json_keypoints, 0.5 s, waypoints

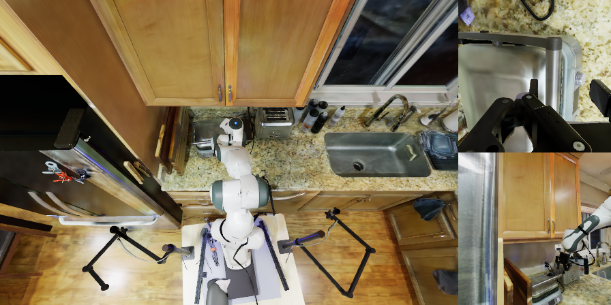R 603 -69 240, 32 -2 -95, -95 4 -32, 56. Camera -121 54 1436, 46 -6 -89, -14 -99 0
{"arm": {"points": [564.4, -67.0, 353.5, 638.9, -70.4, 252.2, 567.5, -67.4, 227.8]}}

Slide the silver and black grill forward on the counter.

{"arm": {"points": [572.8, -85.4, 351.5, 646.1, -86.6, 249.1, 573.7, -85.6, 225.6]}}
